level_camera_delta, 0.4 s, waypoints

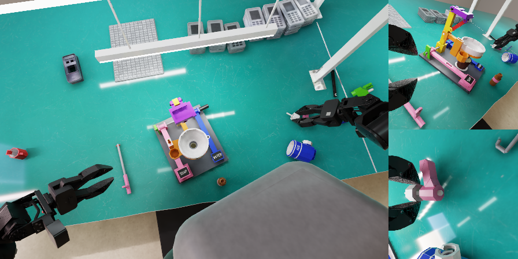R 406 833 286, -54 83 17, -45 -11 -89, 29. L -267 709 54, 68 56 47, -12 72 -68, 40. Camera 861, 0 96 27, 100 0 0

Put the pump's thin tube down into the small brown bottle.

R500476500500499500471 L500500500500500500501
